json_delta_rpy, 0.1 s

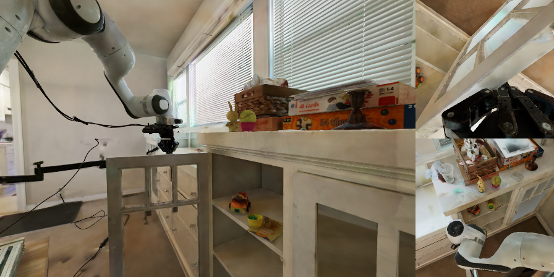R 593 321 259, 15 6 -99, -37 93 0, 0. Camera 176 -477 388, 65 76 -4, 76 -65 -2

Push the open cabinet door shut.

{"arm": {"position": {"x": -3.4, "y": -17.1, "z": -0.3}, "rotation": {"roll": 0.3, "pitch": -0.8, "yaw": -1.2}}}
